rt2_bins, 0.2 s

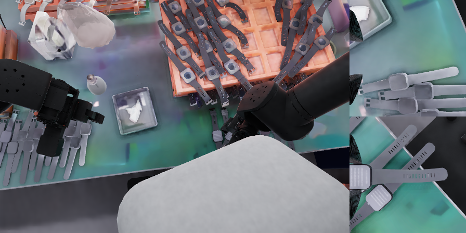R 262 -188 64, 0 1 -100, 68 73 1, 38. L 374 276 135, 7 0 -100, 39 92 3, 46. Camera 150 30 886, 25 -3 -97, -14 -99 0

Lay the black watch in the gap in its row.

0 128 123 127 128 128 145 199 128 128 128 128 128 128 128
